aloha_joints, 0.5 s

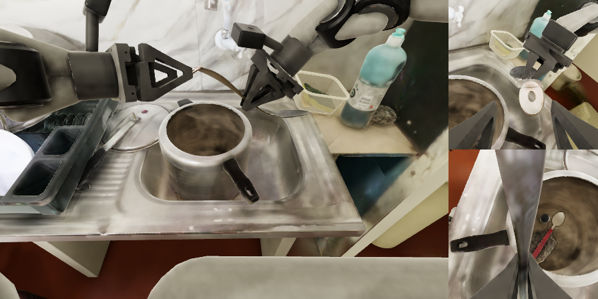R joints -90 50 -76 -107 50 17 -60, 425 17 172, -16 62 -77, 97 26 1, 8. L joints -86 107 -84 -137 99 11 -34, 380 134 255, 52 -82 -24, -70 -57 42, 52. Torso joints 519. Base. Camera 63 61 419, 69 0 -72, 0 -100 0
[-1.500, 1.873, -1.465, -2.397, 1.722, 0.186, -0.596, 0.58, -1.574, 0.869, -1.324, -1.865, 0.871, 0.299, -1.050, 0.09, 0.519, 0.000, 0.000, 0.000]

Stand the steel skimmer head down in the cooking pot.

[-1.438, 1.640, -1.434, -2.382, 1.758, 0.107, -0.413, 0.14, -1.574, 0.869, -1.324, -1.865, 0.872, 0.299, -1.050, 0.00, 0.519, 0.000, 0.000, 0.000]
